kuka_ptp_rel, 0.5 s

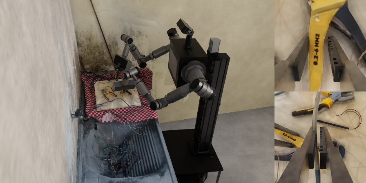R joints 154 -92 -99 -89 23 127 -8, 471 -170 138, 35 23 -91, 54 -84 -1, 5. L joints -127 -117 139 -73 -27 82 20, 435 -120 48, 9 -57 -82, -99 -15 0, 21. Camera 497 1559 1202, -9 -82 -56, -99 10 0

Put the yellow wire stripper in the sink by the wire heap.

R: GRIP(0.0)
L: PTP_REL {A1 8.09, A2 5.27, A3 2.43, A4 -13.27, A5 3.90, A6 -5.43, A7 1.35}
L: GRIP(0.0)
